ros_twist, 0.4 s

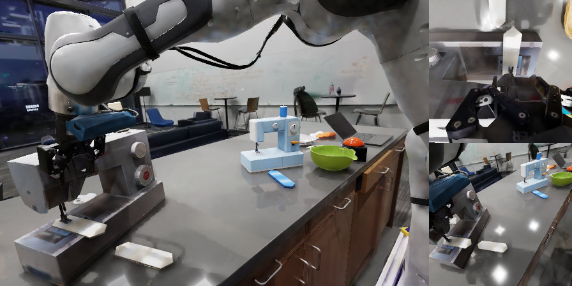R 610 440 231, 29 13 -95, -44 90 -1, 72. Camera 31 491 414, 74 -63 -25, -66 -75 -7

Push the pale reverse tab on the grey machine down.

twist: {linear: {x: -0.002, y: -0.001, z: 0.000}, angular: {x: 0.00, y: 0.00, z: 0.00}}
gripper: {position: 0.072}
